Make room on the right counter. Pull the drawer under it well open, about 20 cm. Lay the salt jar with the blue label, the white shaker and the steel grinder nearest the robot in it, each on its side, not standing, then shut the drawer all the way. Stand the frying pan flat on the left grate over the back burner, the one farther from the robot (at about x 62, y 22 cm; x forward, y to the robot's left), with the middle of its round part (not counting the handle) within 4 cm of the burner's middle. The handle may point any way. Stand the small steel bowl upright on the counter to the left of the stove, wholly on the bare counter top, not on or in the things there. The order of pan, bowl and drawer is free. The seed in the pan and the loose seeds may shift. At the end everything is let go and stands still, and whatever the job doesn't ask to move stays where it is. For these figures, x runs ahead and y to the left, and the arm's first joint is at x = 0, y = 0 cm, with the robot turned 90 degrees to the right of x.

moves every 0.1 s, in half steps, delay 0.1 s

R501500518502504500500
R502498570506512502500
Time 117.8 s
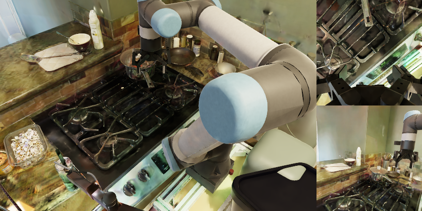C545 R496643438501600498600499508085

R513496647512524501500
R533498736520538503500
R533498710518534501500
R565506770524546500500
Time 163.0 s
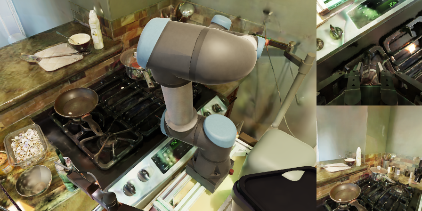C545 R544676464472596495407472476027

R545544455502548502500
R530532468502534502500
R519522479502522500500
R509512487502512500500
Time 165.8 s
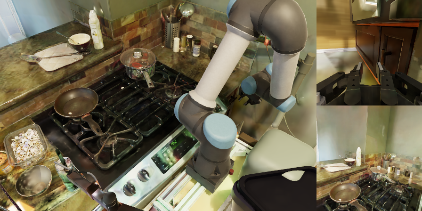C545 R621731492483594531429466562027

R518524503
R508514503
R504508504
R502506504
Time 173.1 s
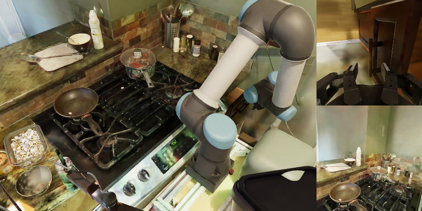C545 R631738494490592537431467564045

R496458500
R496456500
R496462498498500498500
R496472498
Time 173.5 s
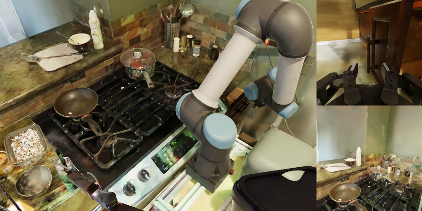C545 R631733494491593537431468565045

R498480498
R498488498
R498492500
R498494500
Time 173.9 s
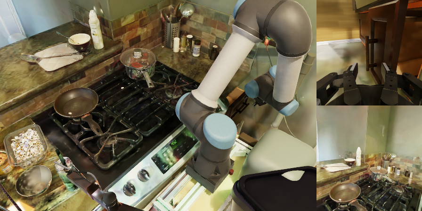C545 R631730494492593536431469565045

R498496500
R498496500
hold
hold
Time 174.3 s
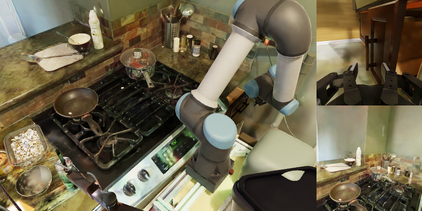C545 R631730494492593536430469565045

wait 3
R488502505500500502500
R477502509500500506500
R479502509
R471502512502498506500
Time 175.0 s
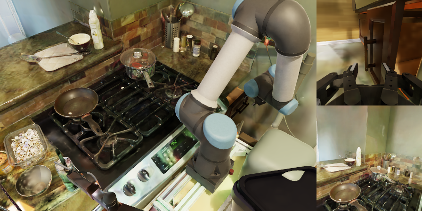C545 R630730494491593536431469565045

R465502514503498508500
R471500512502498506500
R467500514503498508500
R465500514503498508500
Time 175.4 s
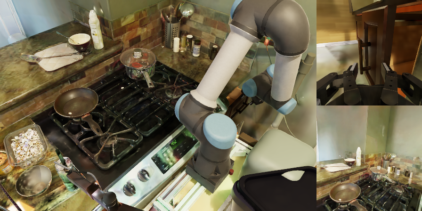C545 R626730496489592536431466564045

R471500512503498508500
R467502514503498508500
R463502514503498508500
R471502512502500506500
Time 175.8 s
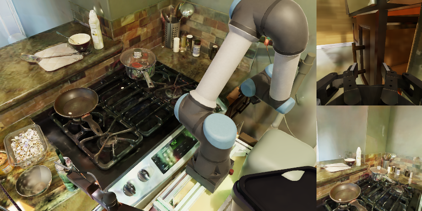C545 R622730497486592537432464563045

R473512510500500506500
R476522506500498506500
R482534503498498506500
R484542499498498506500
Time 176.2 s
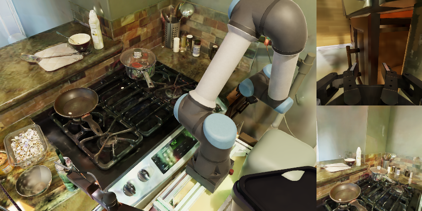C545 R619731498483591537432462563045

R490538499
R501526490494498500500
R511514481492498495500
R515508481492500495500
